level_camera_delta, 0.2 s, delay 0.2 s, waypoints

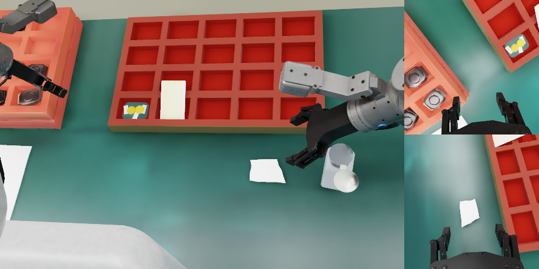R 40 739 331, -65 76 8, 19 6 98, 70. L -426 732 482, 15 97 21, 82 0 -57, 59. Camera 874, -15 89 43, 99 16 0

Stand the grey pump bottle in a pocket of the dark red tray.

R620490470508509509501 L500499501500500500501
